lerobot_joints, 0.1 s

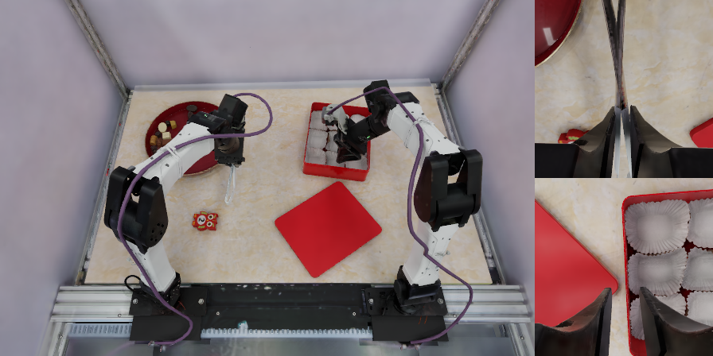R joints 10 110 93 -60 -39 -63, 380 -159 126, 5 66 -75, 98 -19 -10, 26. L joints -26 103 85 -49 -7 -18, 364 141 120, 39 -7 -92, -11 -99 3, 12. Camera -158 16 959, 49 3 -87, 1 -100 -3
{"right_j1.pos": 9.5, "right_j2.pos": 110.1, "right_j3.pos": 92.6, "right_j4.pos": -59.6, "right_j5.pos": -39.0, "right_j6.pos": -63.3, "right_grip.pos": 29, "left_j1.pos": -26.4, "left_j2.pos": 102.9, "left_j3.pos": 85.2, "left_j4.pos": -48.7, "left_j5.pos": -6.9, "left_j6.pos": -18.3, "left_grip.pos": 14}

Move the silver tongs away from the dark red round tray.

{"right_j1.pos": 9.6, "right_j2.pos": 109.3, "right_j3.pos": 91.2, "right_j4.pos": -56.8, "right_j5.pos": -38.6, "right_j6.pos": -62.0, "right_grip.pos": 29, "left_j1.pos": -22.4, "left_j2.pos": 96.8, "left_j3.pos": 75.7, "left_j4.pos": -44.9, "left_j5.pos": -6.5, "left_j6.pos": -17.0, "left_grip.pos": 0}
